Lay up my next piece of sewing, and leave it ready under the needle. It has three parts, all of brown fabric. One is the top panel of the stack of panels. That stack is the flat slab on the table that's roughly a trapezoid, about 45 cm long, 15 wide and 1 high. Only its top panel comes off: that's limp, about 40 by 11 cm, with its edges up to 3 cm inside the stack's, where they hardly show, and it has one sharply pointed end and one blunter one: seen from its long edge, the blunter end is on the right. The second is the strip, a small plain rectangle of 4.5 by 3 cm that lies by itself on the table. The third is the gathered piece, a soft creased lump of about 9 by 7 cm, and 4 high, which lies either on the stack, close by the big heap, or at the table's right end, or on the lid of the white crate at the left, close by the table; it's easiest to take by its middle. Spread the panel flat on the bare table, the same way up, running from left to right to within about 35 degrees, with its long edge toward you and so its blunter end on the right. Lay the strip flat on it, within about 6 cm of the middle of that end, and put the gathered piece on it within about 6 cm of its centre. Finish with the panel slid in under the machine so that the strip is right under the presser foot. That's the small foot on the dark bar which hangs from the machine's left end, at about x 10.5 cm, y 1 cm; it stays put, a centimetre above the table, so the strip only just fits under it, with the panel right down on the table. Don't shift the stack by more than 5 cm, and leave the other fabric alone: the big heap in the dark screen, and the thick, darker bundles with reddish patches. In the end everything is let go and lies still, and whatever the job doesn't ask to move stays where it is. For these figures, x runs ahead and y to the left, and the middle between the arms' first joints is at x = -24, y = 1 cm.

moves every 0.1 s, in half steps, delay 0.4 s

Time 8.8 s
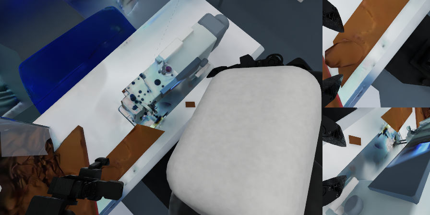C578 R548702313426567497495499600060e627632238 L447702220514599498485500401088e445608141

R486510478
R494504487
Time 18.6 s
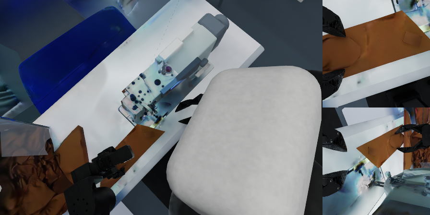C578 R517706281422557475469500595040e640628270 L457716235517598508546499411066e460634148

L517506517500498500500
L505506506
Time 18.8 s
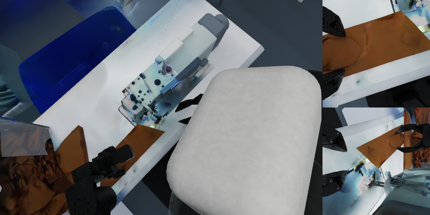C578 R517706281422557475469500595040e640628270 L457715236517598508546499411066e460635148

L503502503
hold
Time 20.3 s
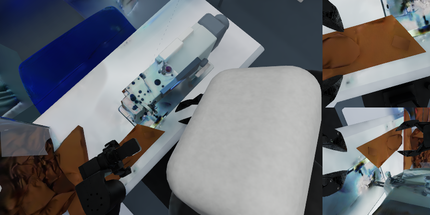C578 R517706281422557475469500595040e640628270 L463712240517598509550500413088e463639151

L526518530529470460487
L514538517514482477489
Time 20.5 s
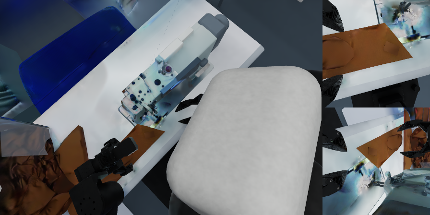C578 R517706281422557475469500595040e640628270 L466709244526595518555501417087e465639149

L501556504503492495494
L504544502
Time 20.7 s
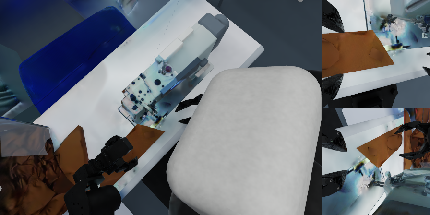C578 R517706281422557475469500595040e640628270 L470708250537587533564502423082e469640147

L503528500
L498514501
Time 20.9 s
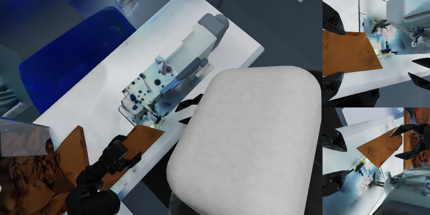C578 R517706281422557475469500595040e640628270 L473710253544579544570500429074e475641146

L500510503
L500504503
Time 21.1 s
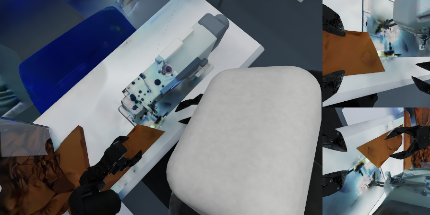C578 R517706281422557475469500595040e640628270 L473715253544578545572500430071e476642146

hold
hold
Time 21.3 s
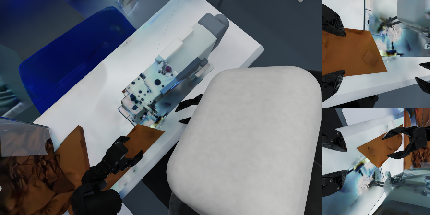C578 R517706281422557475469500595040e640628270 L473718253544578545572500430071e477643147

hold
L498504501
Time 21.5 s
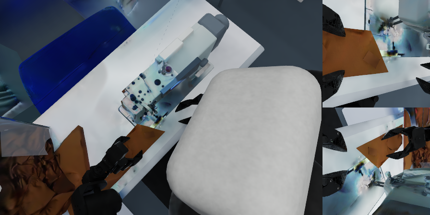C578 R517706281422557475469500595040e640628270 L473719253544578545572500430071e477643147

L500506500
L500508500
L500500500
L500500500
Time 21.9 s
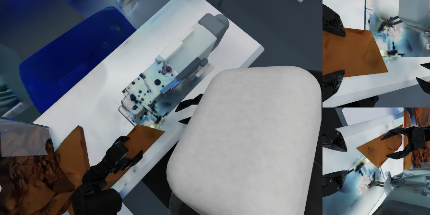C578 R517706281422557475469500595040e640628270 L473719253544578545572500430071e477643147

hold
hold
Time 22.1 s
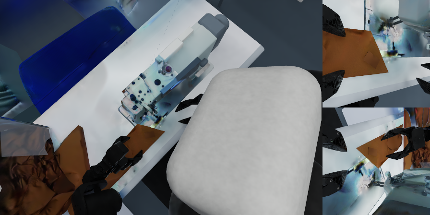C578 R517706281422557475469500595040e640628270 L473719253544577545571500430071e477643148

hold
L498502501
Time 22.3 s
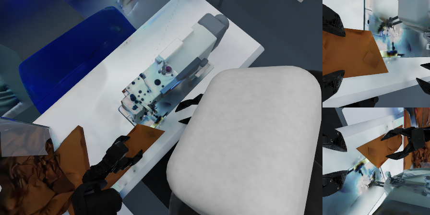C578 R517706281422557475469500595040e640628270 L473719254544577545572500430071e477643148

L498504504
L493504522500494500500
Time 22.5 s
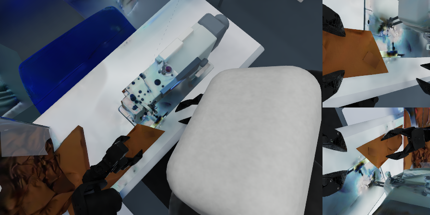C578 R517706281422557475469500595040e640628270 L473719254544577545572500430071e477643148

L487502537500490500500
L484502548500488500500
L482502550500488500500
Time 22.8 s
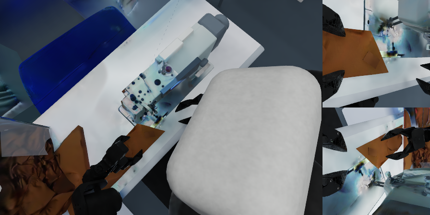C578 R517706281422557475469500595040e640628270 L473719254544577545572500430071e477644148

L483502551500486500500
L482502553500486500500
